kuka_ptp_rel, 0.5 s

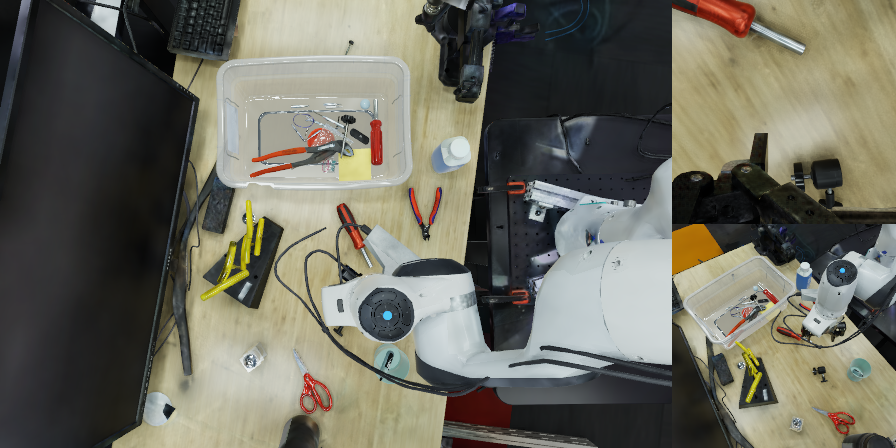R joints 16 10 -5 -139 3 150 -43, 485 93 126, 1 0 -100, -76 65 -1, 82. Camera 544 3 1029, 0 -5 -100, -100 2 -1

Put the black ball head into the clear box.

PTP_REL {A1 1.50, A2 9.96, A3 1.77, A4 8.31, A5 -0.96, A6 1.45, A7 -1.22}
GRIP(81.6)
